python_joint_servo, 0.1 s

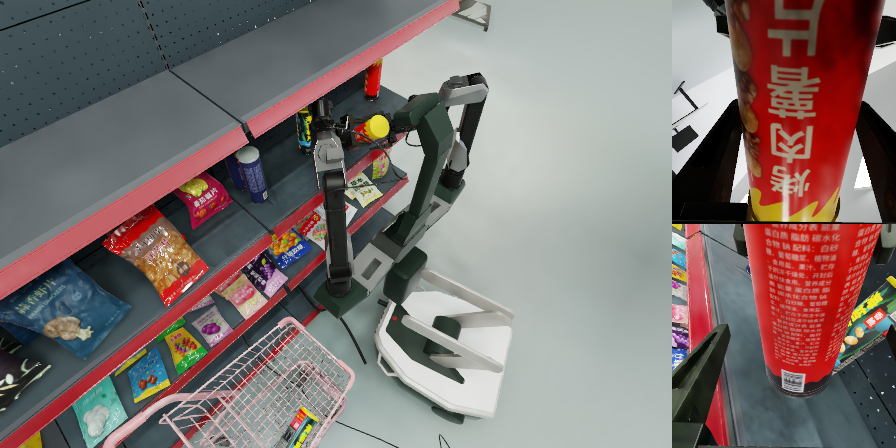R joints 35 92 -14 -81 30 -42, 239 -67 150, 39 92 4, 70 -33 63, 97. L joints -40 108 -90 29 -60 -95, 224 -23 187, -28 -88 -37, 66 -46 59, 65. Camera -347 709 985, 40 -41 -82, -72 -70 0
right.servo_j([0.610, 1.608, -0.251, -1.415, 0.529, -0.729])
right.gripper.move(0.097)
left.servo_j([-0.697, 1.893, -1.566, 0.502, -1.039, -1.656])
left.gripper.move(0.065)

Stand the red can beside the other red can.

right.servo_j([0.670, 1.670, -0.339, -1.385, 0.476, -0.732])
right.gripper.move(0.098)
left.gripper.move(0.024)
